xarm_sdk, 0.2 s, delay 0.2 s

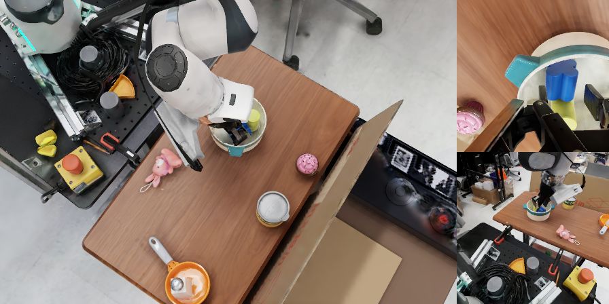R 511 62 55, 20 27 -94, -93 35 -10, 45. Camera 733 -250 1041, -19 24 -95, 78 62 0
arm.set_servo_cartesian([511.3, 61.5, 54.6, -174.0, 18.7, -108.8])
arm.set_gripper_position(436)

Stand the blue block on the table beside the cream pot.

arm.set_servo_cartesian([517.5, 65.0, 37.0, -174.0, 18.7, -108.7])
